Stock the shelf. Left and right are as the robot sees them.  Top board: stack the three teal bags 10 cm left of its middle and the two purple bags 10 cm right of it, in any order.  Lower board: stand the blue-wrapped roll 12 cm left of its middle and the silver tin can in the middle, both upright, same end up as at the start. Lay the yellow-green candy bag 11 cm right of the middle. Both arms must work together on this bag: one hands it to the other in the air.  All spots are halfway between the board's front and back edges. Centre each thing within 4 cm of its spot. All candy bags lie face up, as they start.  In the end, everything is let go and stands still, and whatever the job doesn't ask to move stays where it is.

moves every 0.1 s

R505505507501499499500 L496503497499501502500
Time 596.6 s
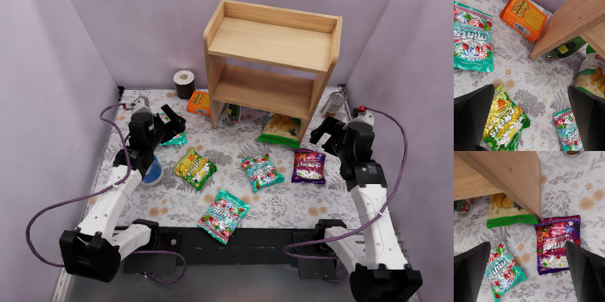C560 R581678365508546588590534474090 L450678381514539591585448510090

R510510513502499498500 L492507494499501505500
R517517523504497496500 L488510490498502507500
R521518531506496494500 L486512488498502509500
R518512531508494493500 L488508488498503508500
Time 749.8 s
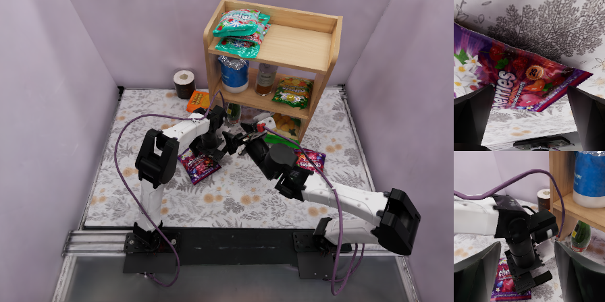C560 R502660362445488583582510556064 L476733371500600503583502444088

R501505489514490484500 L541520462490482495500
R501504489514490484500 L534520468491485495500
R500505491514490484500 L522516477492488496500
R499507491514490484500 L514511483493492497500
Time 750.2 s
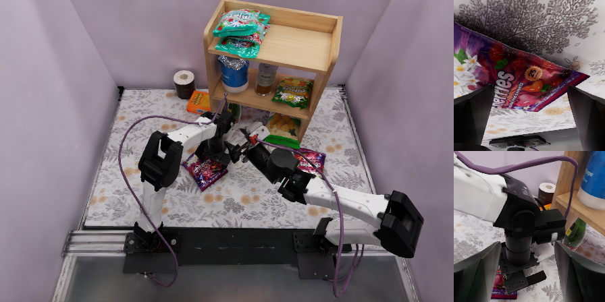C560 R502666360436493577577489563064 L482733366500600502589501454088

R498509492514490484500 L509499488494494499500
R497511493514491484500 L505487491496496501500
R497509495514491485500 L505472493497497501500
R497508496514491485500 L502461497
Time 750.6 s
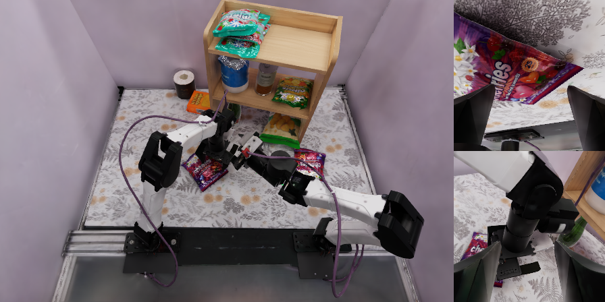C560 R501673358429498570567469567064 L484728365500600500590500457088

R497504498511493489500 L501465499
R496508498511493488500 L495471500501491502500
R495513499511492487500 L489478500501483503500
R495520499511491484500 L486485503502477503492
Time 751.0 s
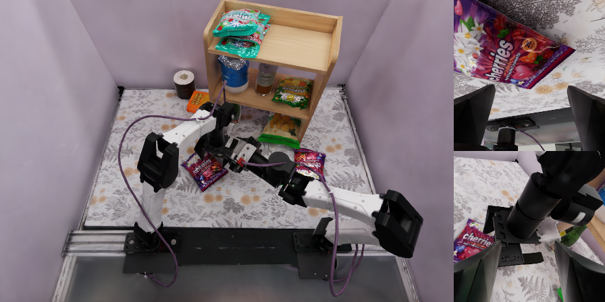C560 R500678357424503565556453568064 L483721364499600499593500462087

R496522499512491483500 L486489507504473503492
R496520499512491483500 L485493511506471503490
R496520498513490483500 L484497511506471503500
R496521499512490482500 L484502510506471504493
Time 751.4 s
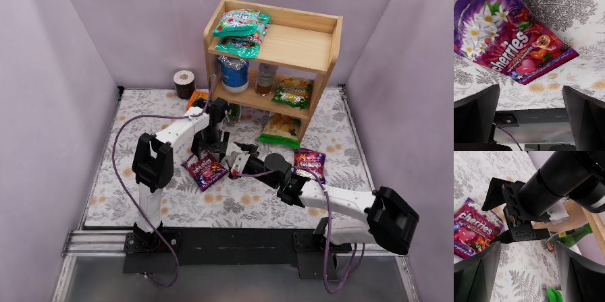C560 R499685356420510559542439567064 L480718366499600501599501483077

R496524499512490482500 L483506509505470504500
R496525500512490481500 L484508511505470504493
R497526499512490481500 L484509513506470504500
R498526500512490481500 L484509514507470504493
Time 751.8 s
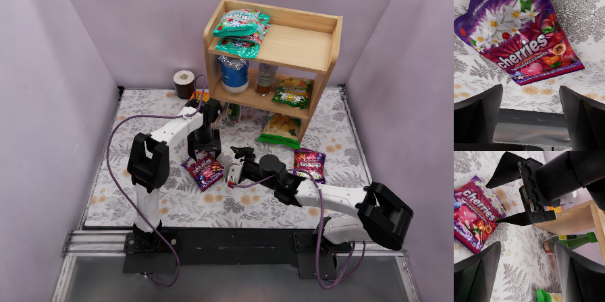C560 R498694355418521553520425562064 L475719367496600501599504513069

R499526500512490482500 L484509514507470504500
R499526500511490482500 L484508514507470504493
R499527500511490482500 L484508515508470504500
R499526500511490482500 L483509515508470504493
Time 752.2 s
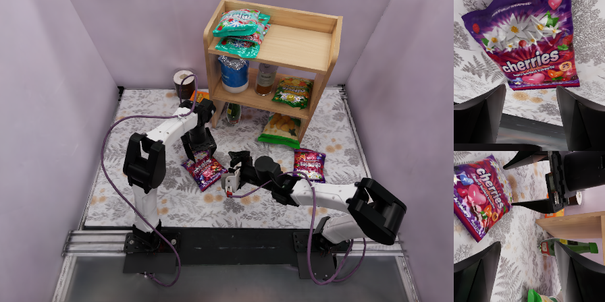C560 R497703355418532548500416555064 L471721369494600502592505539061

R500527500511489482500 L483509514508470504500
R500528500511489482500 L483509515507470504500
R500528500511489482500 L482509515507470504500
R500527501511489482500 L482509515507470504500
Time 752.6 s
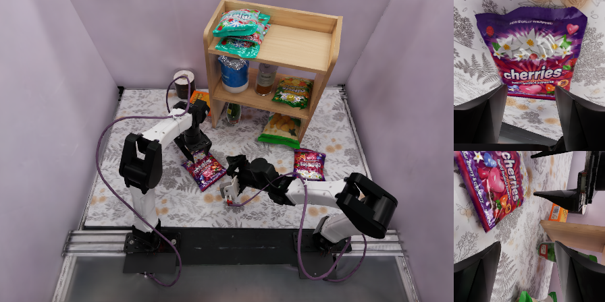C560 R497712355421543544478413545064 L467723371491600503579505562058

R501524500510490483500 L482509513507472505500
R500517500508492487500 L485507511506478504500
R500513500507493490500 L487506511506481504500
R500511502506494492500 L488506510506483504500
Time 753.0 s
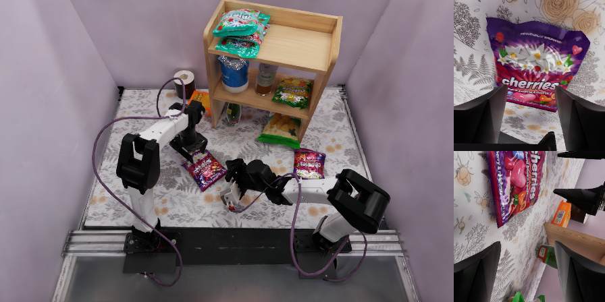C560 R498719355424551541462415536064 L465724373490599504565504576058

R500510502505495493500 L488506509505485505500
R500510502504495493500 L488506508505486505500
R499506501503496495500 L489505508504489504500
R500506502503497495500 L488506507504489504500
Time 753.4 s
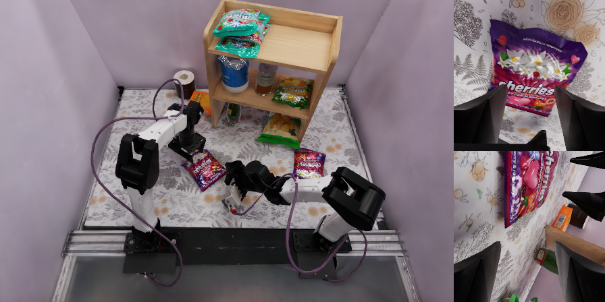C560 R498722355426554540455416530064 L463725374489599504556503583058

R499506502503497495500 L488505507504489504500
R500507502502497495500 L488505507504489505500
R499504503502498497500 L490504506504492505500
R499500503 L491504506503494504500
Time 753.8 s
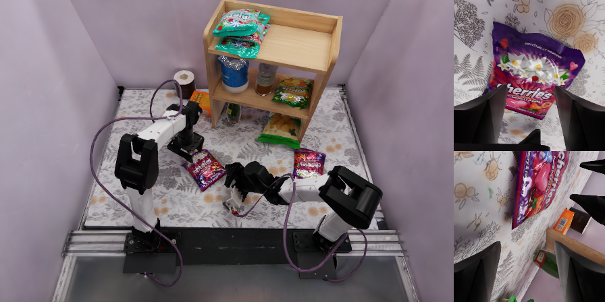C560 R499725354428557539449418527064 L462725374488599504550502586058

R499497503 L491504505503496504500
R499497503 L491504505503497504500
R499497503 L492504504503497504500
R499497503 L492503504503497504500
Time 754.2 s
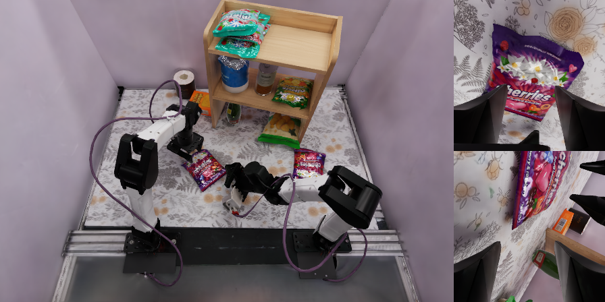C560 R499725354428557538449418526064 L462726374487599505549502587058

R498496503 L493503504502498504500
R498497502 L495501504502499503500
R497497502 L497501502
R497497502
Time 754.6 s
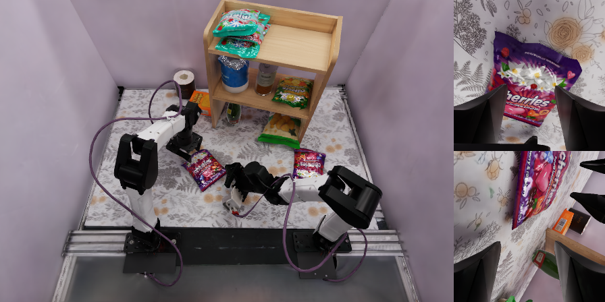C560 R499725354428557538449418526064 L460726376484598507548502588058

R498497502
R498496502
R498497501
R499498501
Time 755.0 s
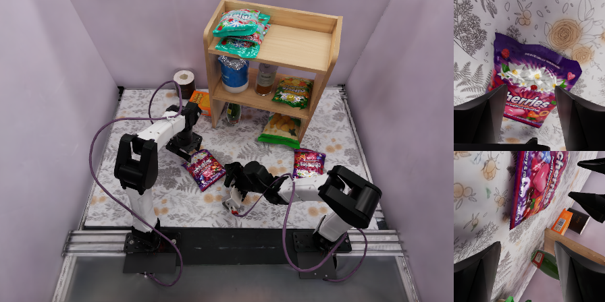C560 R498724355427557539449418526064 L460727376484598507547502588058

hold
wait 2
R492499494499509500500 L502500502499508499500
R484499488499517500500 L503500504499516499500
R478500483500525499500 L504500506500524499500
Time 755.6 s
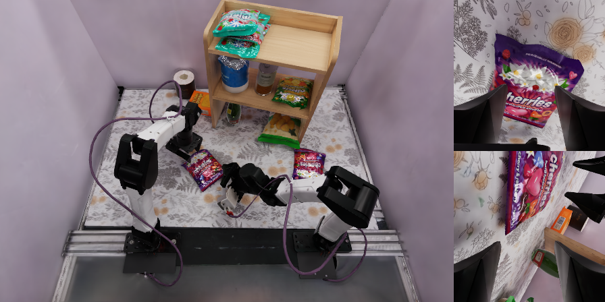C560 R493723352429556542452417529064 L460727375484598507553502585058

R479503482500529499500 L506500509500529499500
R488505488500534498500 L507500511500531499500
R494504492501537498500 L508499512500532498500
R500512502501530497500 L509509511500524498500
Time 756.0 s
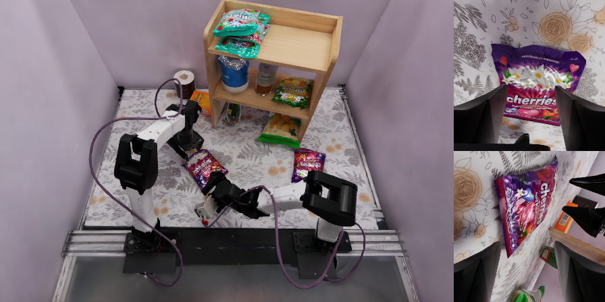C560 R482723345439557556461418540064 L460726377485598512572502569058

R506520510502522497500 L509521507499517498500
R512525515502514496500 L509529504498510498500
R511522516502509496500 L507536501497506498500
R504511514503506499500 L507536500497505498500
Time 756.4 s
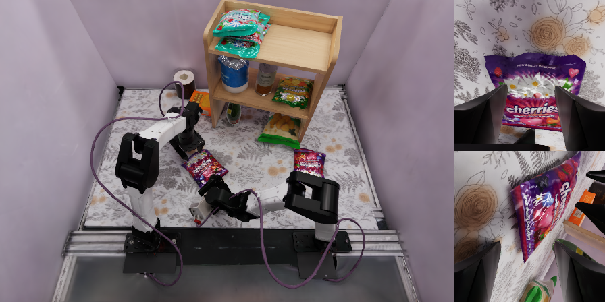C560 R483731347449560562462420546064 L460730378487598514577502564058

R499503512504505502500 L507534501498504498500
R498503512503504501500 L508525502498504498500
R497503513503503500500 L508521502498503498500
R495504517502502498500 L507519502497503498500
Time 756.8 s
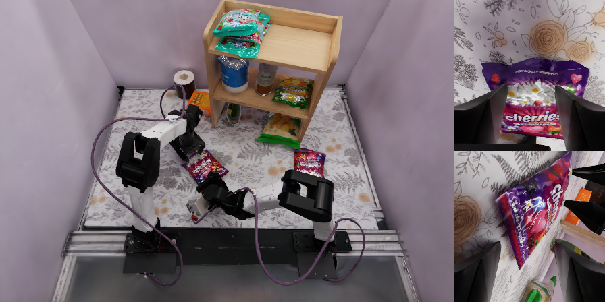C560 R481731351449557564466418545064 L460733378487598515578501563058

R493504519501502498500 L507519501497503498500
R491502520 L507519500497503498500
R490500519501500497500 L507519499496502498500
R494496515 L506518495495502499500
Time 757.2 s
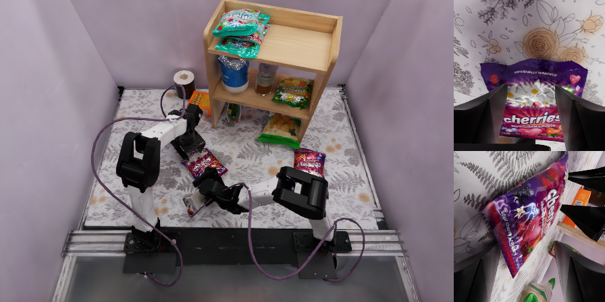C560 R478731356451557565466418546064 L460733381487597519579499562058

R497492510503500499500 L506516492493502499500
R500487505506499503484 L506512488492502498500
R500482503510499506484 L506507488492502498500
R500477503514500509475 L506498488492502498500
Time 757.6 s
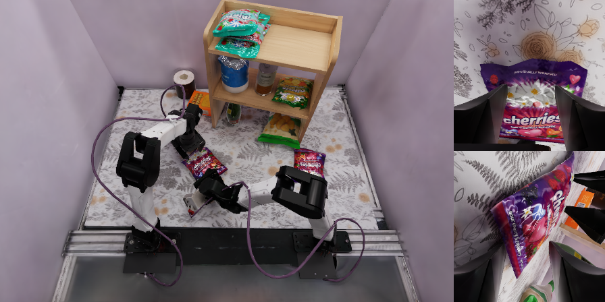C560 R478732356450558564464419546048 L460733381487597520579498562058

R498468504518500513486 L506489489492502498500
R497464505519501514481 L506479490492502498500
R496461506519502514490 L505472490492502498500
R497465504516502512466 L503465494494502498500
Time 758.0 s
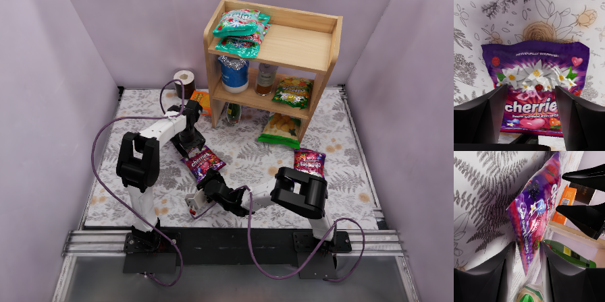C560 R478728357445546570472411536023 L461728380488598515579500562058

R501472501512502508472 L500462497496501499500
R504480499509502505483 L500470497496501499500
R506479497508502503500 L498471497496501499500
R506474496508502504500 L498470496496502499500
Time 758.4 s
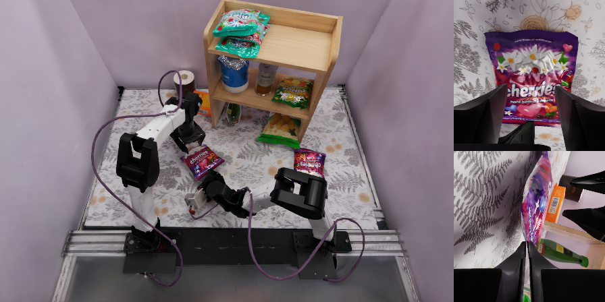C560 R478726357443541572475409532003 L461719381488598515579500561058

R506469496508502504500 L498473497497502499500
R505465497508502504499 L498480498497502499500
R505463498507503505499 L497488497497501500500
R505464498507503504499 L498491497497501500500
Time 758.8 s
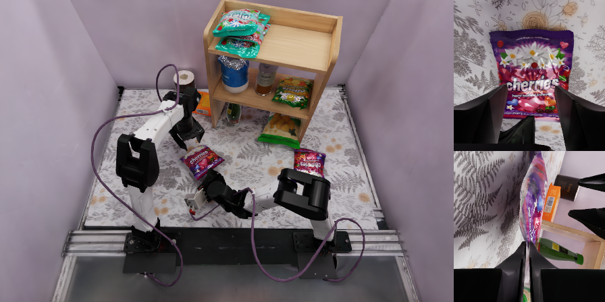C560 R478722356442539572476408530002 L461714381488598514579501561058

R506467498507503503499 L499491499
R506469498506503503499 L499492500
R506470498506503503499 L499492501
R506472498506503502499 L499494501
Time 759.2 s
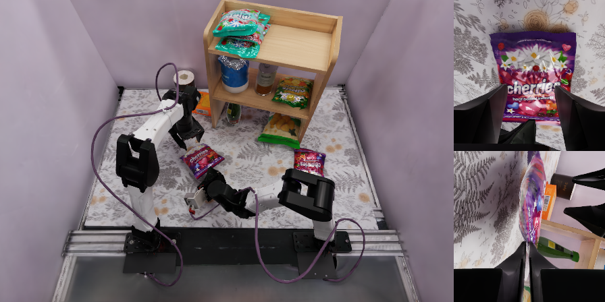C560 R478719356442538572477407530002 L461713381488598514579501561058

R505474499506503502499 L499494502
R505477499506503502499 L499495502
R505477499506502503499 L499496502
R504477499506502503499 L500497501
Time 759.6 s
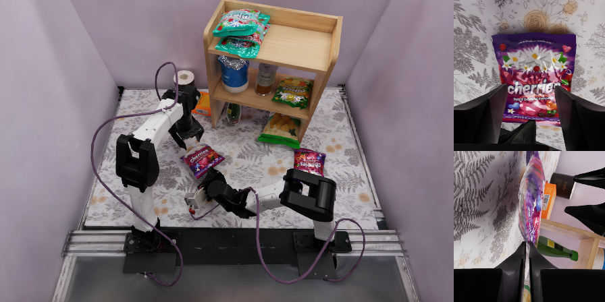C560 R478719356443538573476407530002 L461712381488598514579501561058

R504477499506502503499 L500497501
R504479500505502503499 L500498501
R503486500504502502499
R502494501502501501499
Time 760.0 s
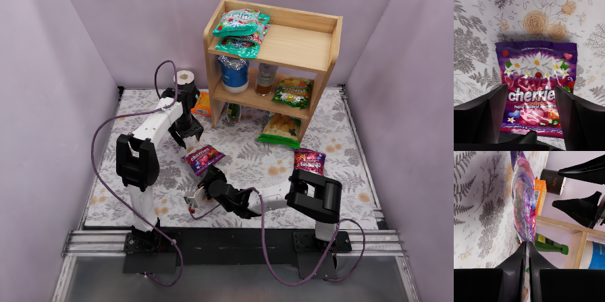C560 R479713356443533575479406526002 L460711382488598514580501561058

hold
R500502500
R499502500
hold
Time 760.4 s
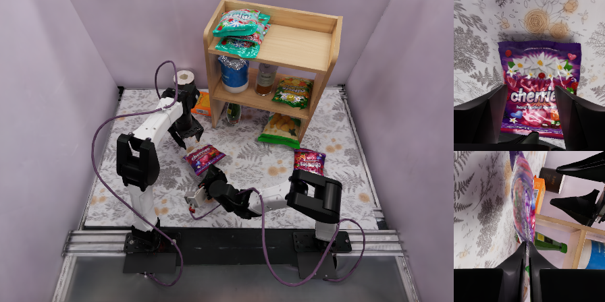C560 R479713356443533576479406525002 L460712381489599513580501560058

hold
R499502500
R499502500
R499502500
R499502500
R499502500
R499502500
R499502500
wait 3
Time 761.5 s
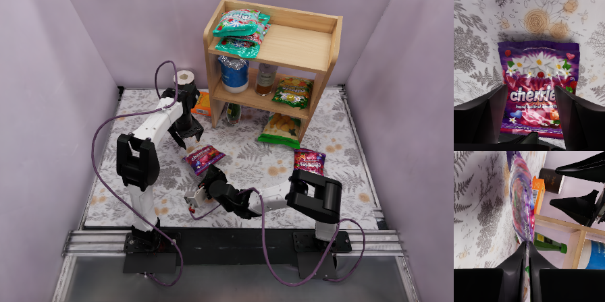C560 R479713356443533575479405525002 L460712381489599513580501560058

hold
hold
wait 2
R505497497501501500499
R509493495
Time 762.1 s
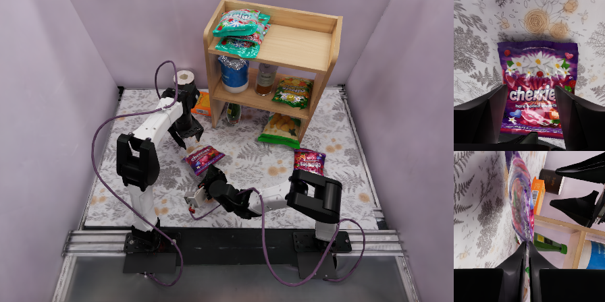C560 R479713355443533575479406525002 L460712381489599513580501560058

R519484491503503501499
R527473486504504501499
R535458483506505503499
R540449482507506504499
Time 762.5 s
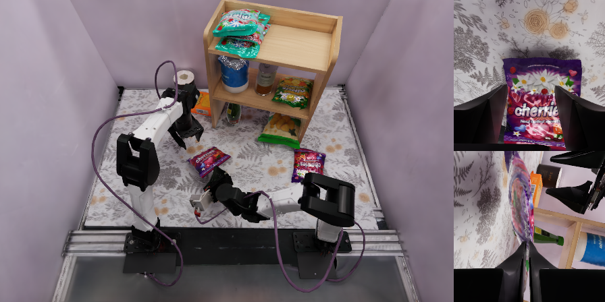C560 R486707351442530576481405523002 L460712381489599513580501560058

R543448486508508503499
R544451489509509501499
R542453493509509499499
R541455495509509498499
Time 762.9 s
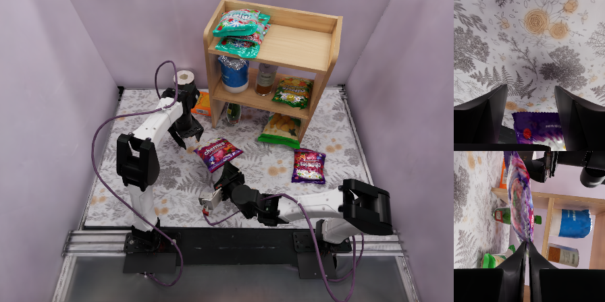C560 R496689347444519581490402516002 L460712381489599513580501560058

R539454497509509498499
R537455498510508498500
R536455498510508497500
R535454498510508497499
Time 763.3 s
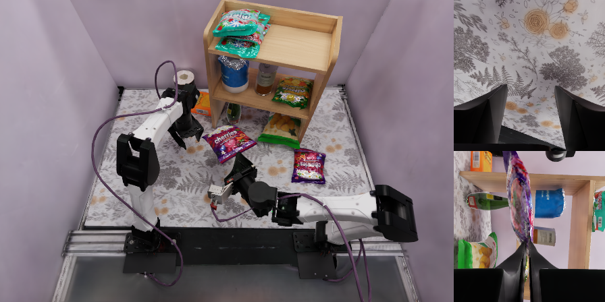C560 R505673346449508585496400507002 L460712381489599513580501560058

R534453498509508498500
R532450498509507499500
R531446498509507500500
R531443498509506500500
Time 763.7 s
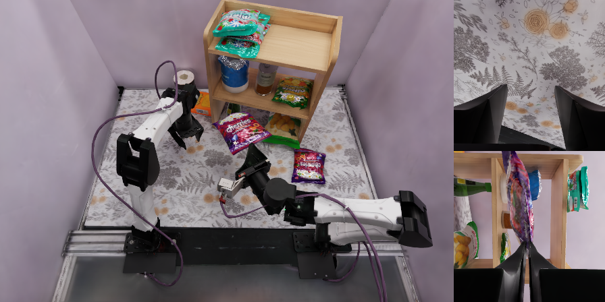C560 R514658346453498588499400498002 L460712381489599513580501560058

R532442499509506500500
R532444499509506500500
R532446499509507500500
R532448500509507499500
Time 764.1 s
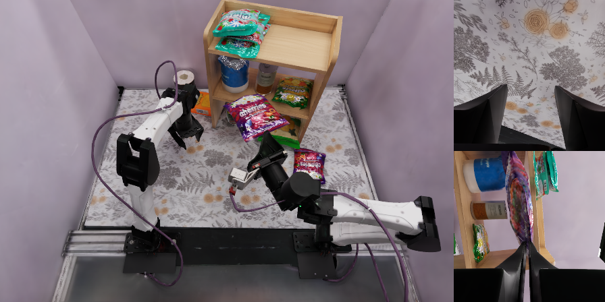C560 R523641344458487590505401488002 L460712381489599513580501560058

R533448501508507499500
R533447502508507499500
R535448503508507500500
R535450505508507500500
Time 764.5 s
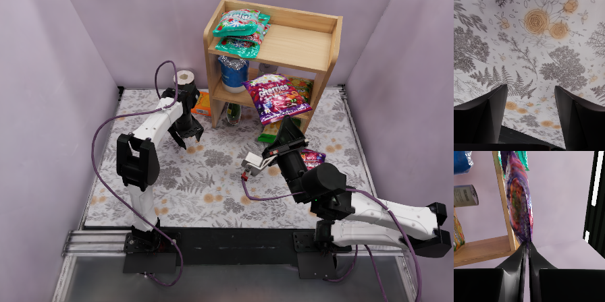C560 R535624345467477592509403479002 L460712381489599513580501560058

R531457506508506499500
R526461506507504498500
R516470504506501497500
R509476502505499496500
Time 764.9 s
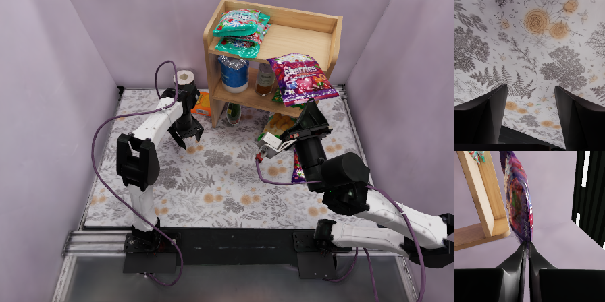C560 R546612347477470593512405472002 L460712381489599513580501560058

R500486500503497495500
R494493500502496494500
R492496499501496494500
R492497499501496494500
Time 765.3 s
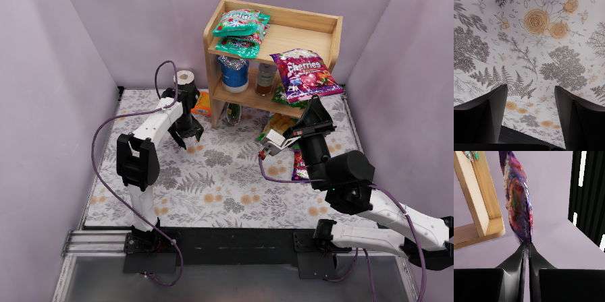C560 R547611348477469592511405471002 L460712381489599513580501560058

R493497499501497495500
R493496499501497496500
R495497499501497497500
R496498500501498498500
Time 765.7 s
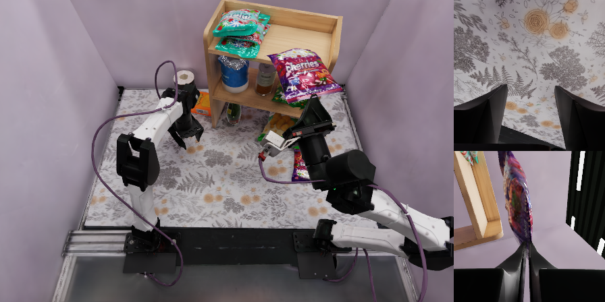C560 R546610347474469592509405470001 L460712381489599513580501560058

R497500500
hold
hold
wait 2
R504505505506498502500
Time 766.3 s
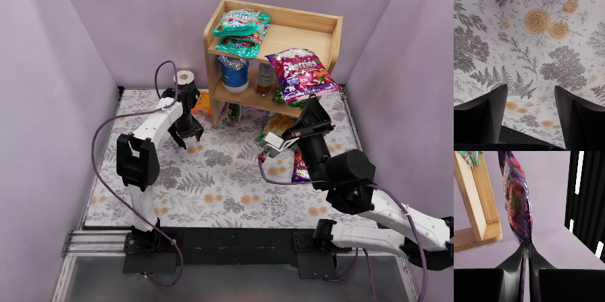C560 R545610347473469591508405470001 L460712381489599513580501560058

R507509509512495505500
R509514512518492507500
R506513510521488510500
R498502518518493509500
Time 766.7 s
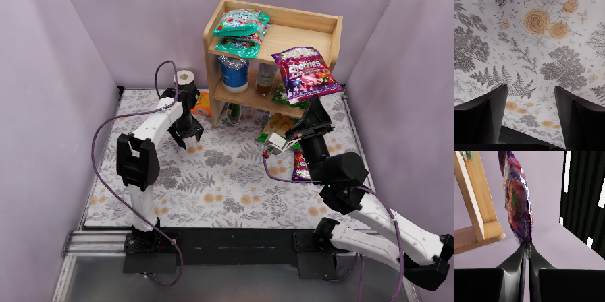C560 R550617354473459587507409459001 L460712381489599513580501560058

R493493525514501509500
R493486518511503508500
R494488525504509506500
R502485527501515505500
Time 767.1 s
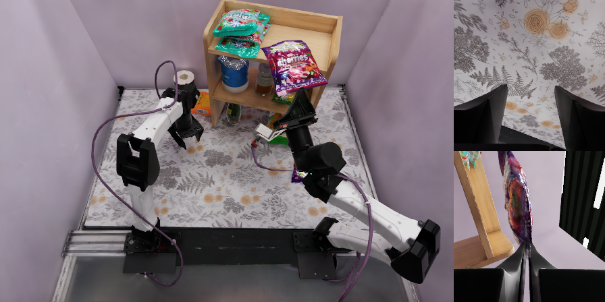C560 R544620364475456586505410456001 L460712381489599513580501560058

R513476516503514507500
R516481515501515508500
R515491514497515506500
R512494518494516505500
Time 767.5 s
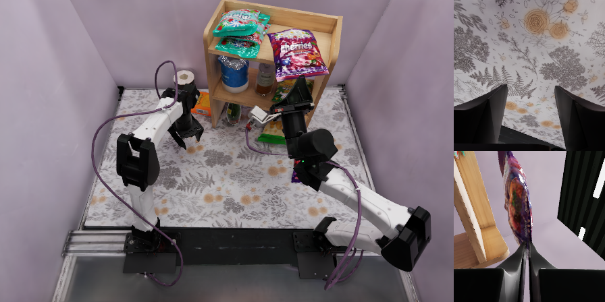C560 R544615371486456589502410456001 L460712381489599513580501560058

R510497521492516504500
R509503524490516503500
R509505525489516502500
R508507526488516502500
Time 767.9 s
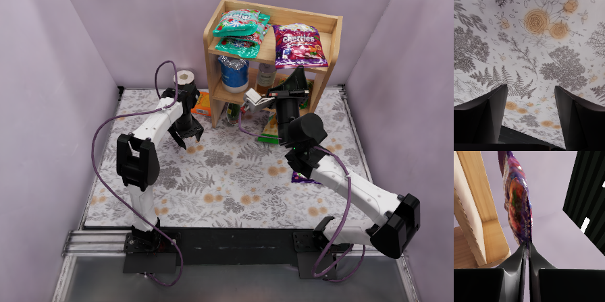C560 R544614379498463593498407463001 L460712381489599513580501560058

R507508526488516502500
R507509526488516502500
R507511527488516503500
R507512527488516504500
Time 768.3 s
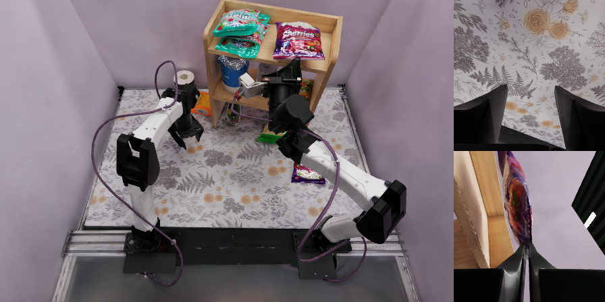C560 R544615388511473596493404473001 L460712381489599513580501560058

R507513526488516505500
R509515524489512505500
R512517522490508505500
R513519515493505504500
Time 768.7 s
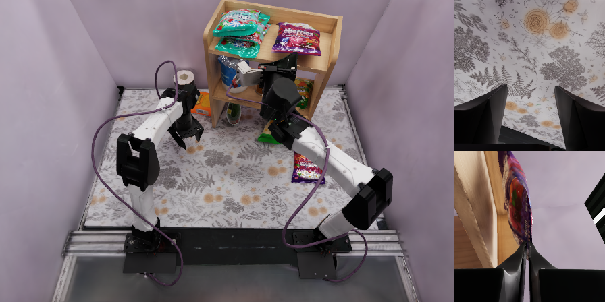C560 R545618396520482596492402483001 L460712381489599513580501560058

R511519510496504504500
R505514505498502503540
R502511502499502503540
R501510502499501502540
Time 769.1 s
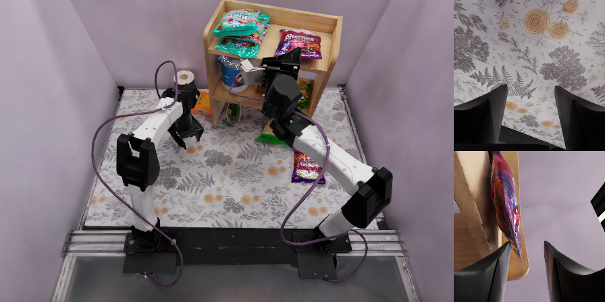C560 R547619397522484596493401485041 L460712381489599513580501560058

R501511502499501502518
R501511502499501502514
R501511502499501502506
R501510502
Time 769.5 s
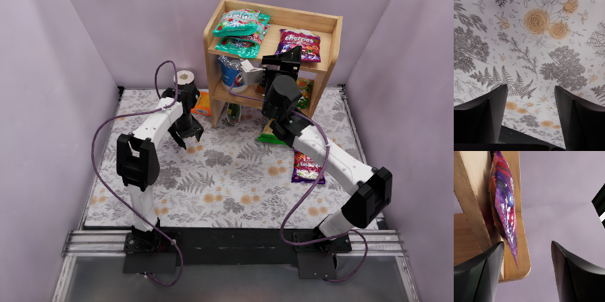C560 R547620397522484596494401485056 L460712381489599513580501560058

R501508501
R501505500
R501508498
R500511496
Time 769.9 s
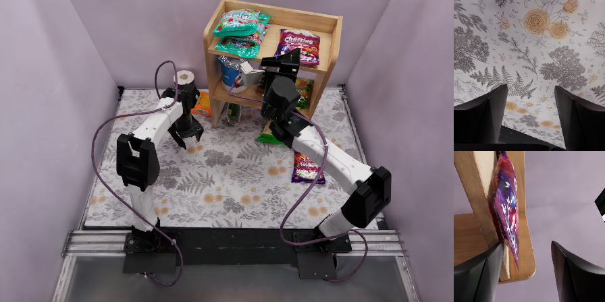C560 R547622398522485596495401485056 L460712381489599513580501560058

R500513494
R500515494
R500518494496502498505
R500520495494502497505
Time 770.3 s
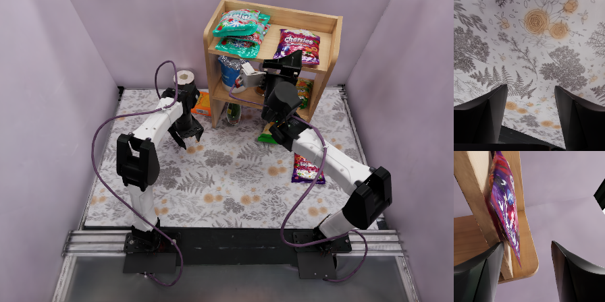C560 R547622397522480595499402479058 L460712381489599513580501560058

R499523495493502496505
R499524497492502495500
R498522497493502495500
R499511496496501497500
